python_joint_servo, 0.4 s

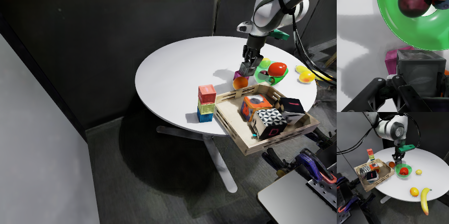R joints -24 40 15 -103 -15 141 -71, 645 -103 89, 0 0 -100, -95 32 0, 46. Camera 144 540 546, 66 -25 -71, -43 -90 -8
arm.servo_j([-0.411, 0.701, 0.270, -1.791, -0.258, 2.460, -1.237])
arm.gripper.move(0.046)

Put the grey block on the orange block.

arm.servo_j([-0.428, 0.610, 0.296, -1.808, -0.229, 2.386, -1.252])
arm.gripper.move(0.005)
